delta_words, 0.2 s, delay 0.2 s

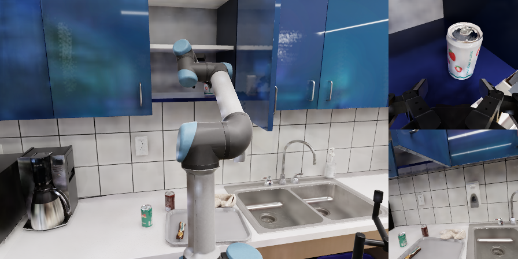R 38 84 1352, 32 60 74, 92 -1 -39, 79. Camera 784, 0 22 98, 100 0 0

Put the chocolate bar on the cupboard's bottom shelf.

R left 67 down 54 near 155 tipnear 2 ccw 12 tipleft 1 open 1
